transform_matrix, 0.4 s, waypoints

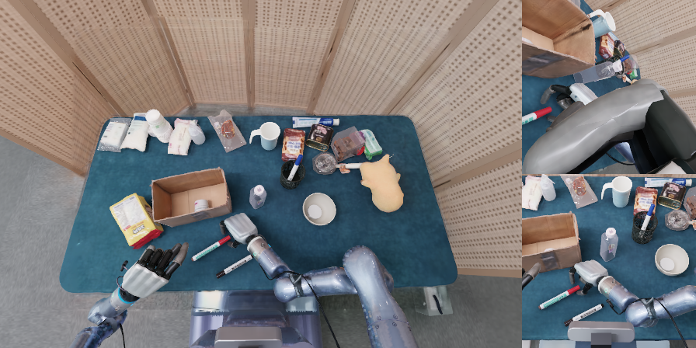R 303 105 15, -38 59 -71, 84 54 0, 32, tips -13 97 116, -31 126 143, -34 76 91, -46 74 79, -60 76 58. L 256 188 254, 68 -61 -40, 1 -54 84, 50, tips 4 90 122, 20 138 140, 25 79 87, 42 76 78, 55 78 64. Camera 224 -10 866, 36 0 -93, 3 -100 1
right matrix: -0.387 0.839 -0.382 0.303 0.595 0.543 0.592 0.105 0.705 0.002 -0.710 0.015; gripper: 0.032; thumb: -0.013 0.097 0.116; index: -0.031 0.126 0.143; middle: -0.034 0.076 0.091; ring: -0.046 0.074 0.079; little: -0.060 0.076 0.058
left matrix: 0.735 0.012 0.678 0.256 0.575 -0.541 -0.614 0.188 0.359 0.841 -0.405 0.254; gripper: 0.050; thumb: 0.004 0.090 0.122; index: 0.020 0.138 0.140; middle: 0.025 0.079 0.087; ring: 0.042 0.076 0.078; little: 0.055 0.078 0.064

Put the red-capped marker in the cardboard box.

right matrix: -0.386 0.839 -0.384 0.299 0.594 0.545 0.592 0.107 0.705 0.001 -0.709 0.008; gripper: 0.000; thumb: -0.010 0.101 0.110; index: -0.031 0.117 0.141
left matrix: 0.736 0.011 0.677 0.256 0.574 -0.541 -0.615 0.188 0.359 0.841 -0.404 0.254; gripper: 0.047
